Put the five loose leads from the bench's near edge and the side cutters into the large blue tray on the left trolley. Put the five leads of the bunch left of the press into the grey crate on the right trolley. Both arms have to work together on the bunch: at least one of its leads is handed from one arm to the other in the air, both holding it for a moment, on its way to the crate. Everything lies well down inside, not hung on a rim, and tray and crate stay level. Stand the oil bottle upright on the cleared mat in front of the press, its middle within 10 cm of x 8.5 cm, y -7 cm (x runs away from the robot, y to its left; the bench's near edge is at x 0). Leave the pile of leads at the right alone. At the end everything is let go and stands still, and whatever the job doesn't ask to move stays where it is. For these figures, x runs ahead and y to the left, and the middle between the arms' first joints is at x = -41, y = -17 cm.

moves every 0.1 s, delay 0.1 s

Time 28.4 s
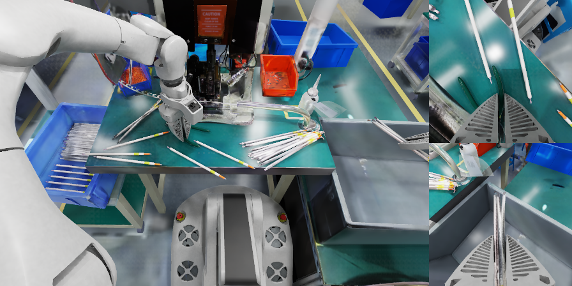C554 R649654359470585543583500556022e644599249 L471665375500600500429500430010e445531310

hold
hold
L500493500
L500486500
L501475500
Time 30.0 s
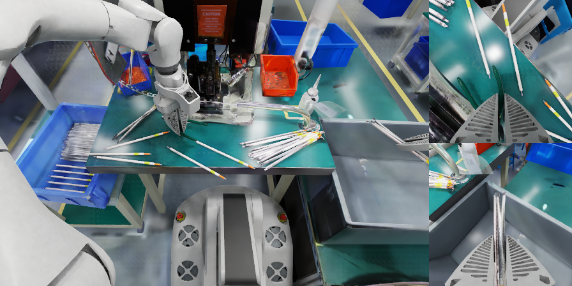C554 R649658359471585543583500556022e643600248 L468656373500600499431499428010e443526305

R499535500 L466496493501492500491
R500534500 L465496493501492500491
R501533500 L465496494501491500491e471501485
R500533501e496518497 L464497495501491500491e470503485
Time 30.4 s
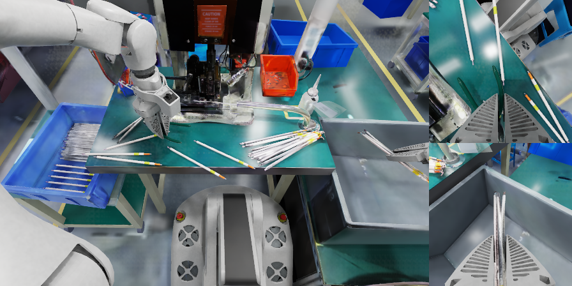C554 R648672359471586543582500557022e643604246 L455655370500600499439499421010e434525301

R500533501e495521499 L464499494501491500491
R500527506 L463498495501492500491
R501529504 L464497496501492500491
R501531503 L464498498502492500491e472509484
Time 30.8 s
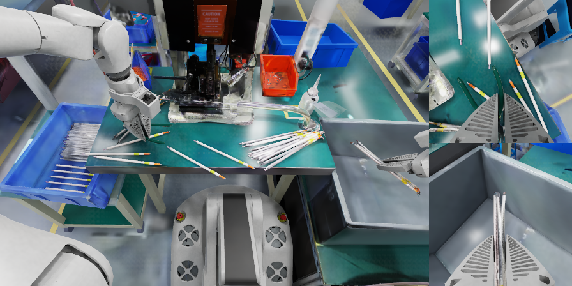C554 R648687359471586542582500557022e641611246 L440654367501600499449500414010e424526295

R500531503e491523502 L463498499502492501491e470511483
R500530504e489525504 L463500498502491500491
R497531504 L463500500502491500491
R500531504 L462498502503491501491
